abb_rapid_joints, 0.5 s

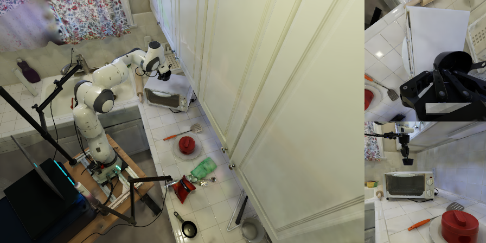R joints -18 3 27 -104 4 122 69, 635 110 294, 22 13 -97, 85 47 26, 4. Camera -72 -787 1290, 42 42 -81, 70 -71 0
MoveAbsJ [-18.4,3.2,27.3,-104.3,3.9,121.7,68.7], vmax, fine, tool0;
g_MoveTo 4.1;

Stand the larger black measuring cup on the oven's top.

MoveAbsJ [-15.7,11.1,29.0,-98.2,0.4,120.8,60.8], vmax, fine, tool0;
g_MoveTo 0.2;
